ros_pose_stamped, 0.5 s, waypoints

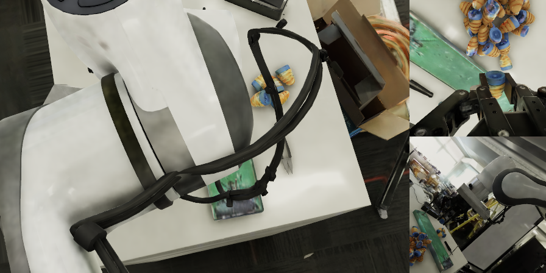R 655 177 140, 8 -6 -100, 67 75 1, 25. Camera 462 148 700, 26 -2 -97, -8 -100 0
pose: {position: {x: 0.6554, y: 0.1771, z: 0.1400}, orientation: {x: 0.356, y: 0.933, z: -0.014, w: 0.047}}
gripper: {position: 0.0251}

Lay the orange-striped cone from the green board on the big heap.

pose: {position: {x: 0.6246, y: 0.2901, z: 0.1200}, orientation: {x: 0.669, y: 0.734, z: -0.081, w: 0.086}}
gripper: {position: 0.0043}
